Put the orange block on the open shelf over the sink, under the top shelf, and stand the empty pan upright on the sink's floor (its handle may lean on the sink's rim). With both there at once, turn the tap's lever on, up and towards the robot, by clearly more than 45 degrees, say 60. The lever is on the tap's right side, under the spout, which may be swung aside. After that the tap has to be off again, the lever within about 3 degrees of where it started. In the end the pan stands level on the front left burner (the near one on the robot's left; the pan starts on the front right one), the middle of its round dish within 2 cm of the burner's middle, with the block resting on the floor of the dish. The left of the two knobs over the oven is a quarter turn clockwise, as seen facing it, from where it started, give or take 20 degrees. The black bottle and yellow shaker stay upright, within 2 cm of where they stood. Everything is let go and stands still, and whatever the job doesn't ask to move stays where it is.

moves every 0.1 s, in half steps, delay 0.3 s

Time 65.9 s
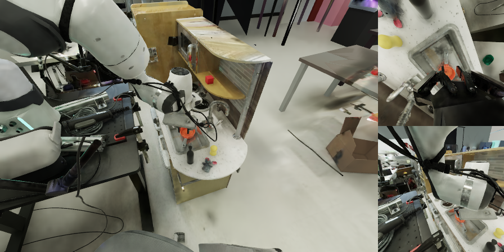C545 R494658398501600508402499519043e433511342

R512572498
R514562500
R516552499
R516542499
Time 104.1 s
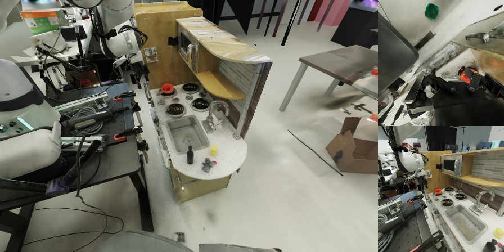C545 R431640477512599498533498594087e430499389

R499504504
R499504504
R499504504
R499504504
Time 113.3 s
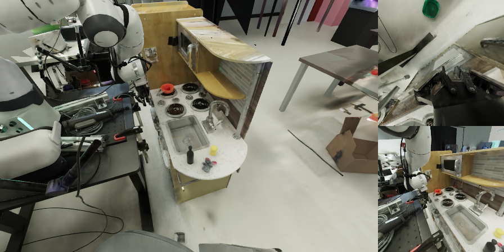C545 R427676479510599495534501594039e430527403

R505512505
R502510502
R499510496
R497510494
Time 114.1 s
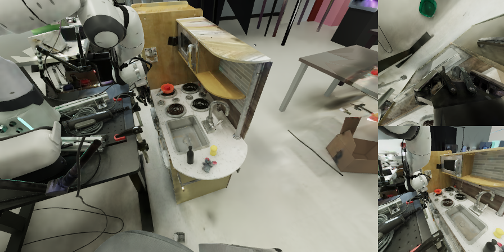C545 R428677482512599499533497594039e430528403

R498506490
R498506490
R498506490
R499502494
R500496500
R500488498
R501480494
R502480487
R503480481
R503480481
R503484481
R505488479
R505490479
R504494477
R504496477
R506500477
R506500477
R506500477
R506500475
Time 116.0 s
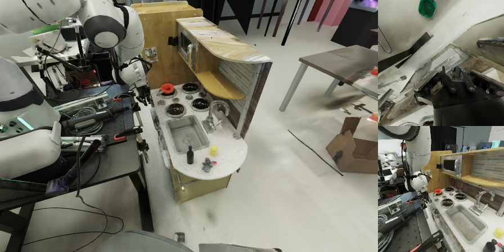C545 R428678482512599499533497594039e430528404

R506498475
R506498475
R506498475
R506498475
R506498475
R506498475
R506498475
R506498475
R506498475
R506498475
R503498481
R502498487
R501498492
R500498498
R498494500
R496488501
R496482499
R496476499
R497472494
R498468490
R500470486
R501472480
R501472480
R501470480
R501470480
R501470480
R501470480
R501470480
R501472480
R497476484
R495482493
R490488504
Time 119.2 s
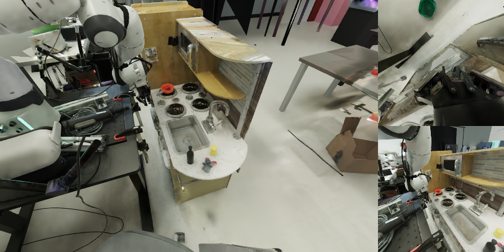C545 R429677481512599499533497594039e430527403

R490494512
R492498512
R497502509
R501504506
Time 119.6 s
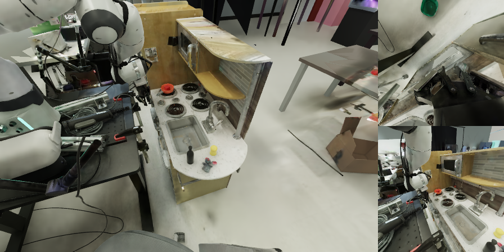C545 R429674478512599498533498594039e431524401

R503506506
R505506505
R505506505
R505506505
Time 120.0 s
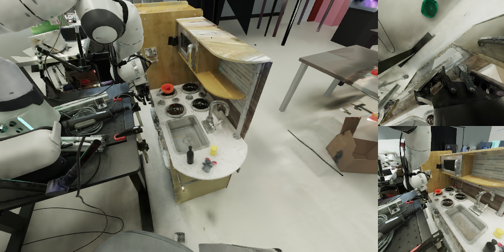C545 R428673479511599498533498594039e431524401

R505506503
R502506502
R500506500
R500506498
R500506498
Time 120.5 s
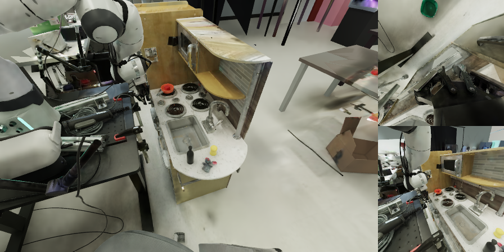C545 R428673480512599498533498594039e430524402

R498504500
R498504502
R496504503
R498502502
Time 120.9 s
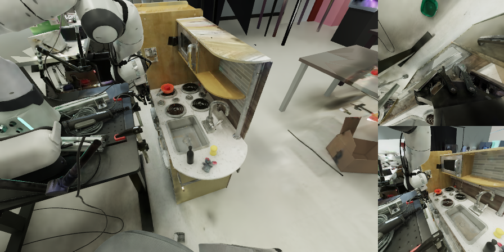C545 R428674479512599498533498594039e430524402

hold
hold
hold
hold
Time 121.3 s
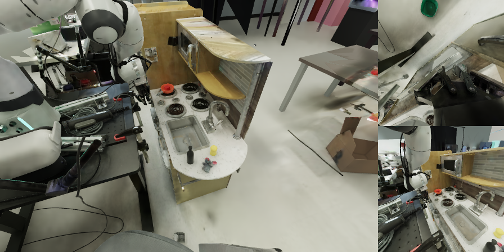C545 R428674479512599498534498594039e430525402

R498502502
R498506502
R500508500
R500512500
R502510500
R502510500
R502510500
R502508498
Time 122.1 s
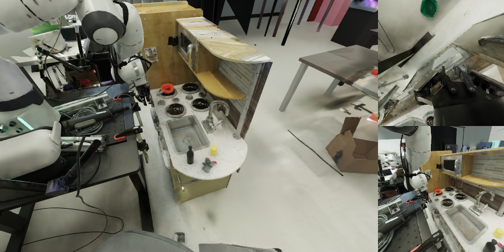C545 R428675479512599497534498594039e430525402

R504508497
R504508497
R504510497
R504510497
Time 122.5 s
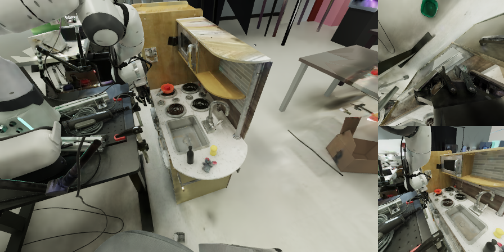C545 R428676479511599497534499594039e430526402

R504510499
R502510500
R502510500
R502510502
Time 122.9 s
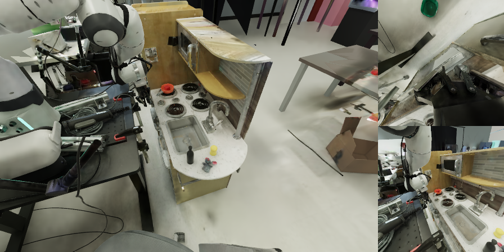C545 R428677479511599497534499594039e430527402

R502510502
R502510500
R502510500
R502510500
R502510500
R502508500
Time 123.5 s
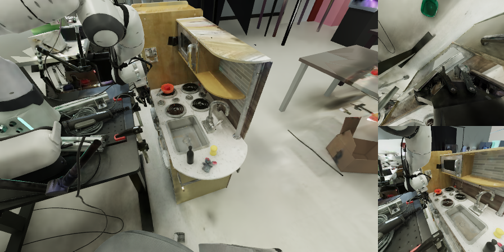C545 R428677479511599497534499594039e430527402

R502508498
R502508498
R502508498
R502508498
R502508498
R502504500
R502502500
R500496500
R500492502
R500488502
R500484502
R499476506
R498470513
R495456521
R495446527
R494424525
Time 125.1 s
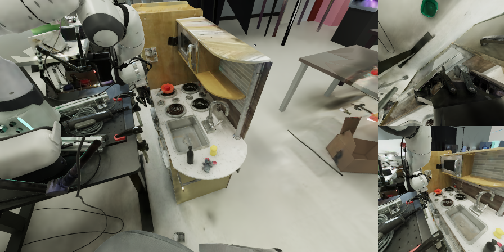C545 R428677479511599498534498594039e430527402

R495408519
R498378502496498499540
R502354486493498497540
R513342455491498497540
